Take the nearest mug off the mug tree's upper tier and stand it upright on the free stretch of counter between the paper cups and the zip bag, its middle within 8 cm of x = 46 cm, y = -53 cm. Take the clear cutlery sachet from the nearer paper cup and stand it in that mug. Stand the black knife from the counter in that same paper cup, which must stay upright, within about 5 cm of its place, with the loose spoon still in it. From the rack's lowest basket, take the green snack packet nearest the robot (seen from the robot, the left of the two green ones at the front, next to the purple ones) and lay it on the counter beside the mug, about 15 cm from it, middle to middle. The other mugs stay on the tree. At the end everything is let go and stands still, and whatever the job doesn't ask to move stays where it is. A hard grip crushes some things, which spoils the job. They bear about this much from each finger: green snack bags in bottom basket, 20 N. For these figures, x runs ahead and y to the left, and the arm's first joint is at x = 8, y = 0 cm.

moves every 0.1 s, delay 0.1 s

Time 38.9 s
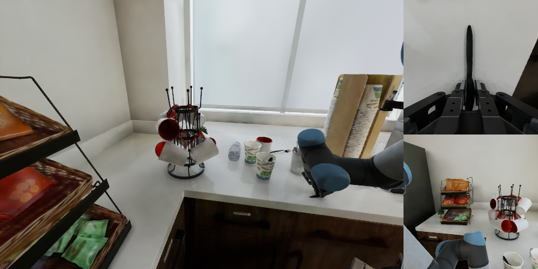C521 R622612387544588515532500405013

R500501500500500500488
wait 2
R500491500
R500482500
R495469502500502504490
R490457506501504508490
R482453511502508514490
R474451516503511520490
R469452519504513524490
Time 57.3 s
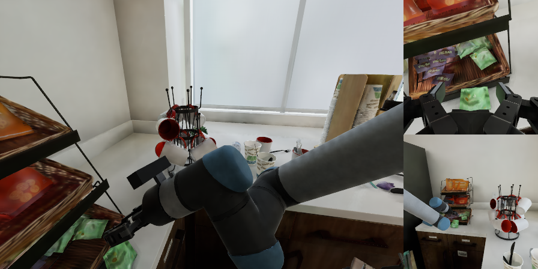C521 R454578323424562519536516592074

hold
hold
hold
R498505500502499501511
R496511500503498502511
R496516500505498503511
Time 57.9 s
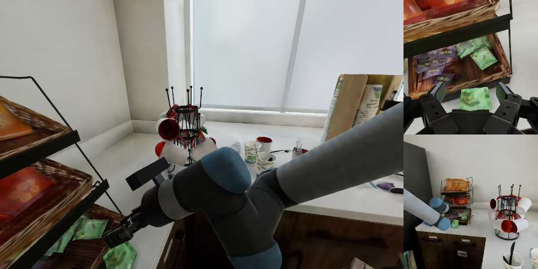C521 R453579323424562519536516592074

R495521500506497504511
R496523499506497504505
R497519499505497503500
R497520498505497503500
R497520498505497503500
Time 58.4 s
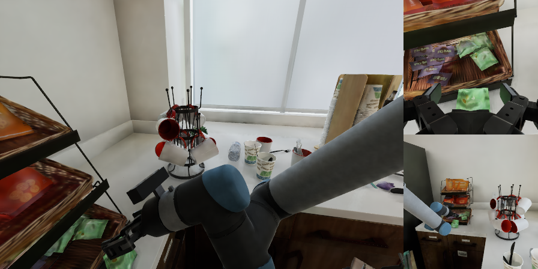C521 R452585323421557521533511594085

R497520498505497503500
R497520498505497503500
R497520498505497503500
R497519498504498503500
R498516498504498502500
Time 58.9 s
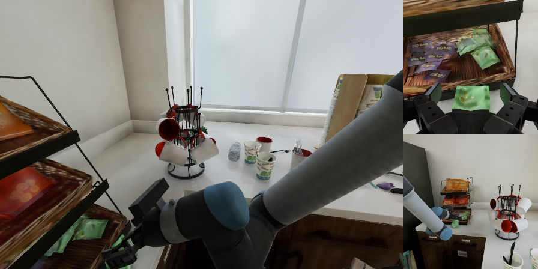C521 R450590323418554521530507595085

R498515498503498502500
R499513499503498502500
R499513499503498502500
R499512499503498501500
R499511499
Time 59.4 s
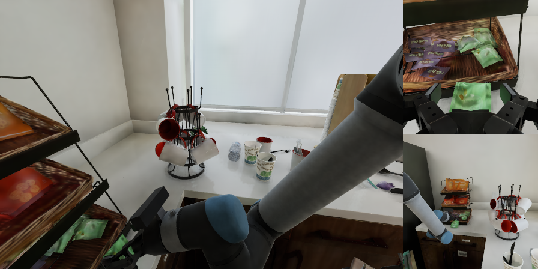C521 R450594323417551522528505596085

R499510499502499501500
R499509499
R499508499502499501500
R499507499
R499506500
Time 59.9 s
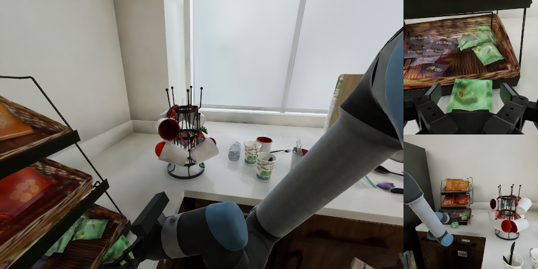C521 R449596322416550522527503596085

R499506500502499501500
R499505500
R499505499
R499504499
R499504499501499501500
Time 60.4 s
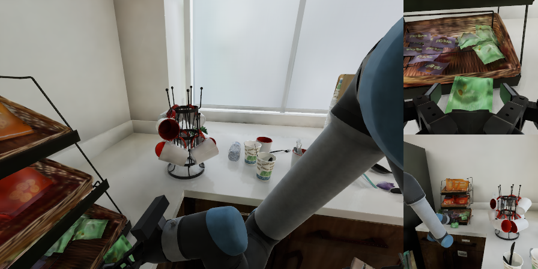C521 R449598322416549522526502596085

R499504500
R499504500
R499504500501499501500
R499504500
R499504500
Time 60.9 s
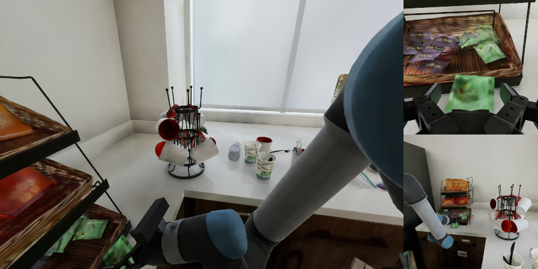C521 R449599322415548522526501597085

R500504500501499501500
R500503501
R500502501
hold
hold
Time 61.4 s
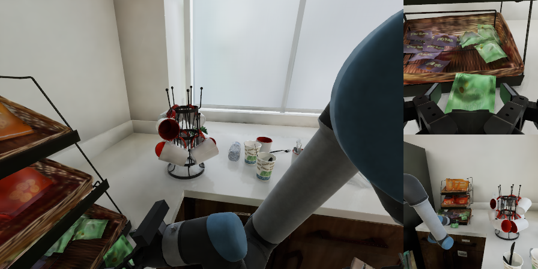C521 R448600322414547522525500597085

hold
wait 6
R494503501
R482510504
R476513505500501500500
R479512504
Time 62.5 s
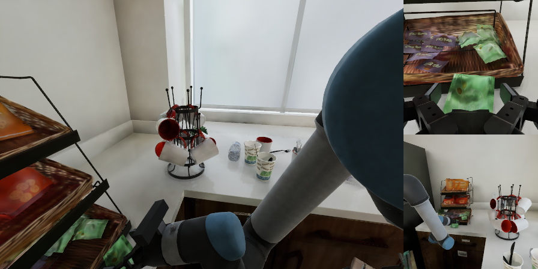C521 R447601323414547522525500597085

R485509502
R491506500
R495504499
R497502498
R499501498
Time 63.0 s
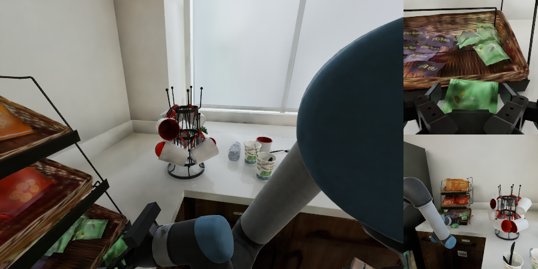C521 R443603324414546523526500597085

hold
hold
hold
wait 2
R501500500500500500487
R501499500500500500487
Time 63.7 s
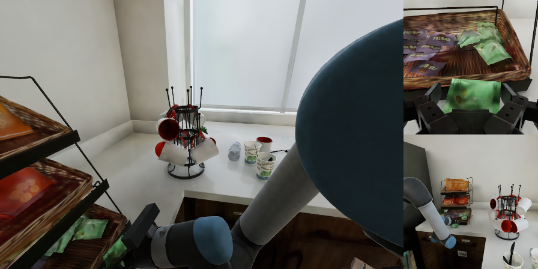C521 R443604324415547522526500597085

R501500501500500500487
R501501501
R501501501500500500495
hold
R501502501
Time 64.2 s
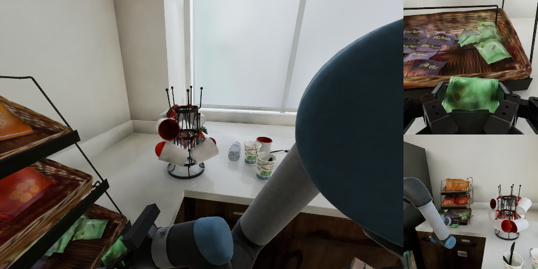C521 R443604324415547522525500597072

R501503501
R501504501
R501504501
R501504501
R501505501
R501505501
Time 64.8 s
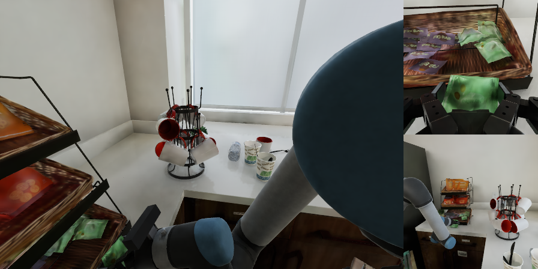C521 R443605323415547522525500597072

R501505501
R501505501
R501505501
R501505501
R501505501
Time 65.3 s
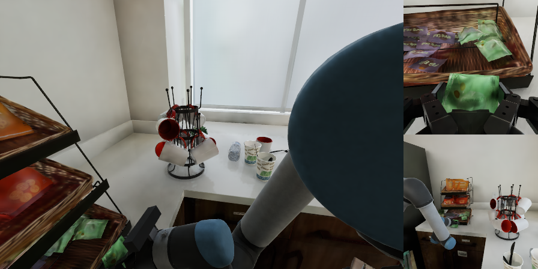C521 R443606323415547522525500597072

R501505501
R502505501
R502505501
R502505501
R501505502
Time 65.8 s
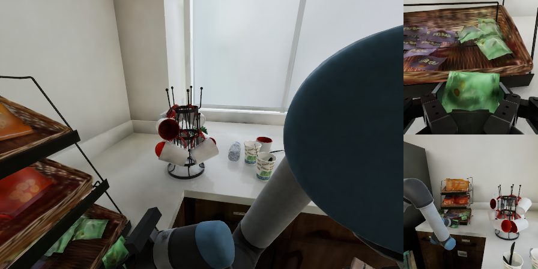C521 R444606323414547522525500597072

R501505502
R501506501
R501505501
R501505501
R502505501
